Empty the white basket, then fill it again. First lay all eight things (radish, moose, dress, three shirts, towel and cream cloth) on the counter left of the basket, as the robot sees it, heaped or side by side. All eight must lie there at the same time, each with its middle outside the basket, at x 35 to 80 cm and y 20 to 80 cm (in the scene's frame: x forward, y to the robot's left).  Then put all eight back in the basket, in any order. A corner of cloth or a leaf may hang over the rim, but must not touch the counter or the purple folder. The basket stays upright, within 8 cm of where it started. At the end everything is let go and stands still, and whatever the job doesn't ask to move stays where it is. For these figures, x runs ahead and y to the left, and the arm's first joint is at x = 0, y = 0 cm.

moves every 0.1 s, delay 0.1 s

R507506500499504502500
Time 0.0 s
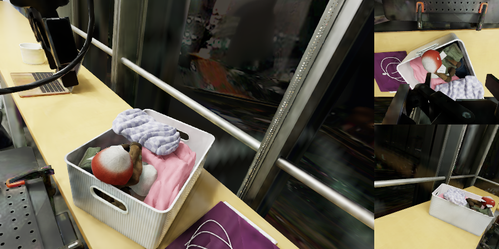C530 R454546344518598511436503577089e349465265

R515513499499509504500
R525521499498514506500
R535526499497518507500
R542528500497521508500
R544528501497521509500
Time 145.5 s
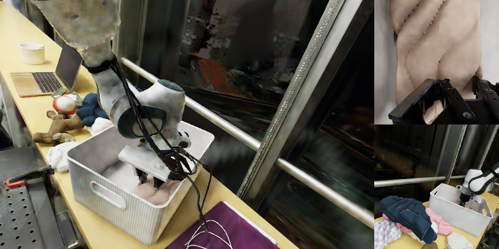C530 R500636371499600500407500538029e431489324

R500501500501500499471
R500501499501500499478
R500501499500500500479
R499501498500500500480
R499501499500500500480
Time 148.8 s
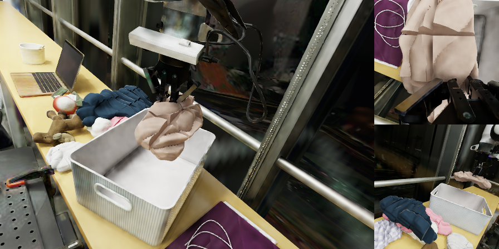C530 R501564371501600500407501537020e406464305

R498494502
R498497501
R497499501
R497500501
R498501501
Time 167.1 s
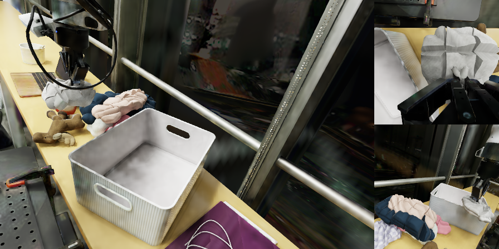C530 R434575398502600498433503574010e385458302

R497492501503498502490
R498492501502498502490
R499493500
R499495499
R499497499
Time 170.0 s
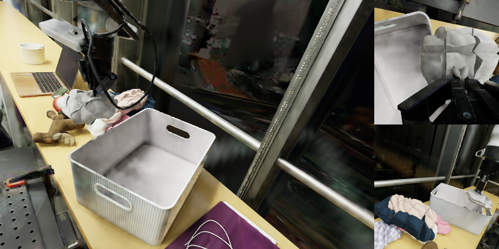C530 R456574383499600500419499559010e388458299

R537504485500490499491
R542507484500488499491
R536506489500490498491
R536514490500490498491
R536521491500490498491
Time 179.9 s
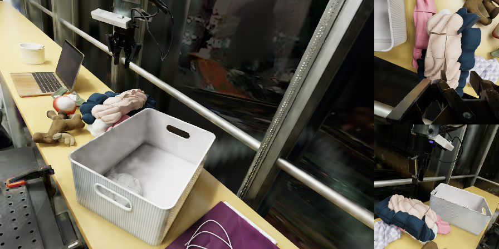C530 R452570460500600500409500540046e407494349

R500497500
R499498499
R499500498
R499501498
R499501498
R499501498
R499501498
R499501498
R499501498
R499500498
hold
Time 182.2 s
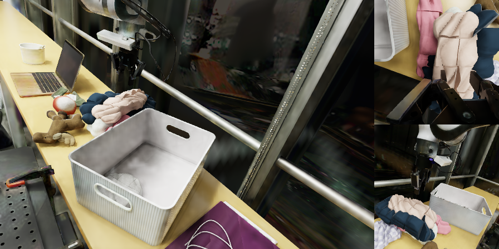C530 R459589455500600499410500544046e410497349

R510550503
R508544504
R507539505
R507533505
R508528505
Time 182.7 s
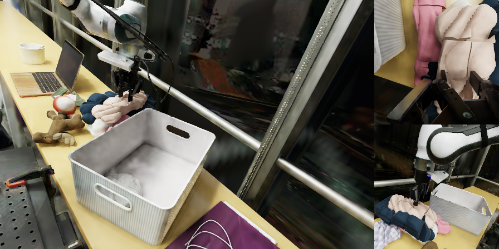C530 R459604454499600499410500545046e412501351

R508525505
R507525505
R506527504
R505524503
R505520503
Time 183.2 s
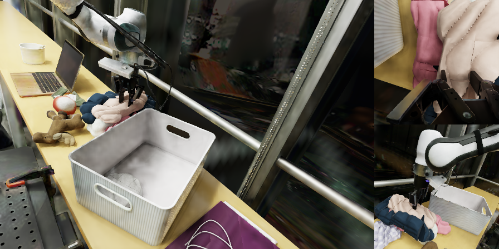C530 R460609455500600500410500545046e412503352

R504517503500501500460
R504515503500501500460
R504515503500501500460
R503515503500501500466
R502513504500501500476
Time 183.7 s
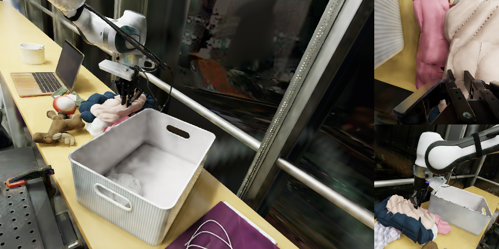C530 R461611455500600500411500545015e413504352

R501511505500500500485
R500507505500500500487
R500505504501500500487
R500504504501500500487
R500504504
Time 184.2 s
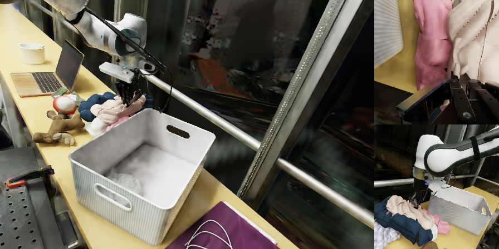C530 R461612455500600500411500545014e413505353

R500504504
R501504504
R501504504
R501495504
R501487504
R501471503
R500456503
R499437501
R499422499
R498412497
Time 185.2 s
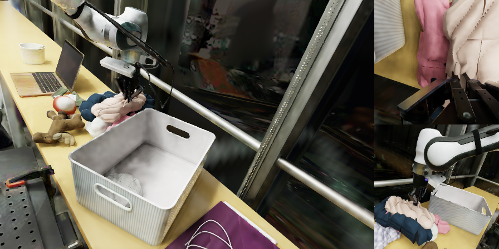C530 R462603457501600501411501545012e412503352

R498430495
R497430495
R497431495
R497425496
R496427496
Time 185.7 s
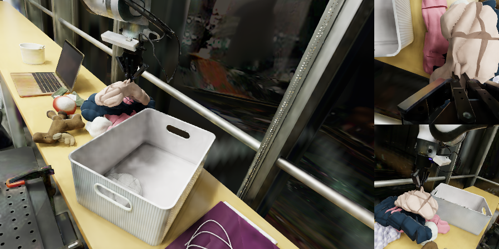C530 R463581457502600500411501545012e411497349

R496433497
R495452497
R495468497
R495479497
R496483497
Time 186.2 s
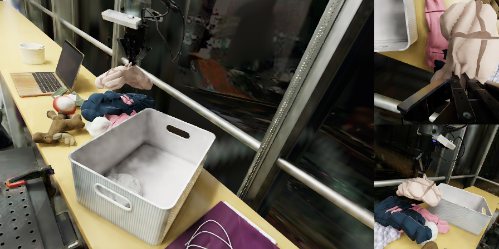C530 R463568456502600500411502545012e410495348

R496483497
R496483498
R496484498
R497487498
R498492498
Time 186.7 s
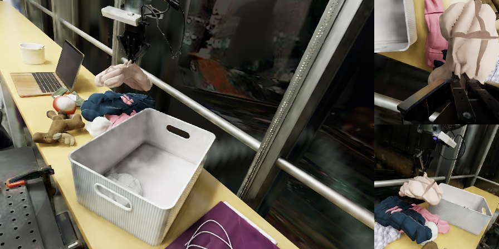C530 R462565456501600500411501546012e410495348

R499497498
hold
R500503499
R501503499
R501503499
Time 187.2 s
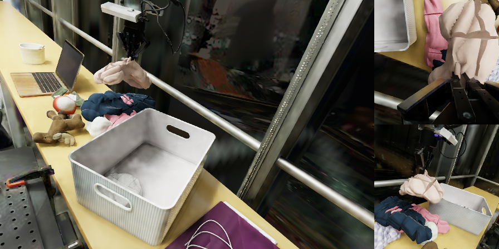C530 R461563456500600501411500545011e410494347

R500503499
R500503499
hold
hold
hold
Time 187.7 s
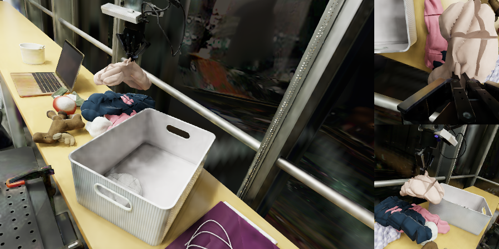C530 R461564455500600500411500545011e410493347

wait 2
R509499491
R516499480
R524499468
R527498460
R527497456
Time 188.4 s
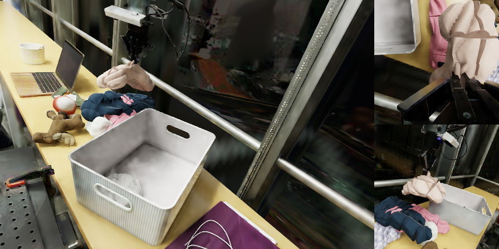C530 R468565450500600501411500545011e411490344

R518496464
R517497464
R517498463
R521499460500499500490
R518498466
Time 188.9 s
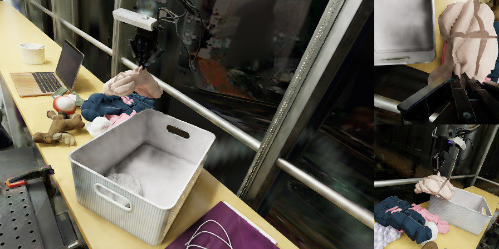C530 R476565437500600500411499545011e413483336

R521498465
R522497464
R525498461
R520498467500499499490
R521497466
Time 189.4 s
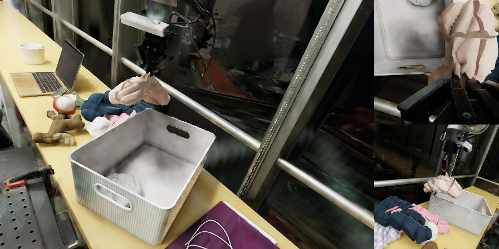C530 R485565424499600500410499544011e414479330

R522497465
R525497462
R521497469
R522497467
R523497466
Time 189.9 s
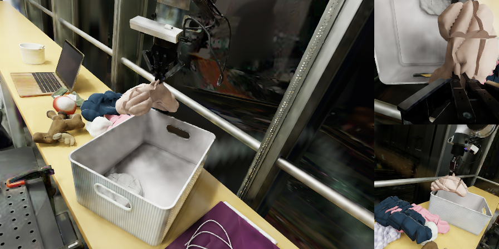C530 R494565411499600500410499544011e414476324

R525498463
R521498470
R522501469501499499490
R523505468
R525508465
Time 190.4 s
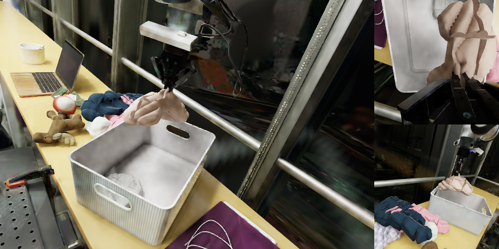C530 R502566399499600500410499543011e416474320

R521506471
R519513473
R518519475
R519526475
R516522480
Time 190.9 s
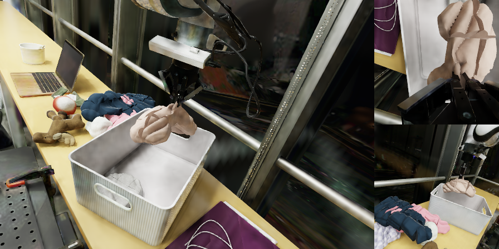C530 R509572388499600500410499543011e418474317

R514529485
R513535491
R512543493
R511537495
R510539497
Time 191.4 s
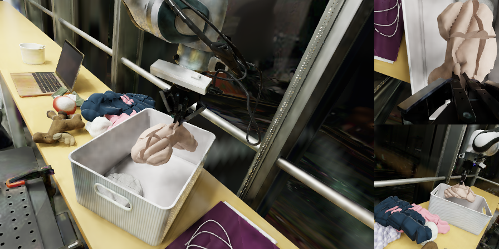C530 R512585382499600500410499543011e421476317

R509540500
R508544501
R507536502
R507538502
R508540502
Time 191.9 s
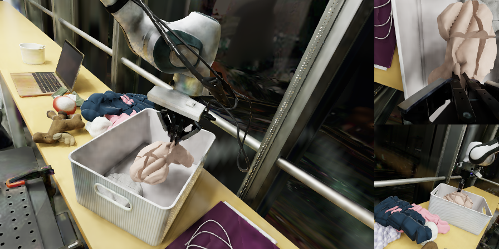C530 R512600381499600500410499543011e425480320

R508545502
R507538502
R507540502
R508542503
R508541503
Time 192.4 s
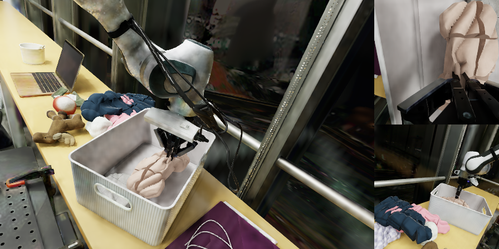C530 R512614381499600500410499543011e429486323

R508538503
R508534503
R508529504
R509525505
R509517505500498499526
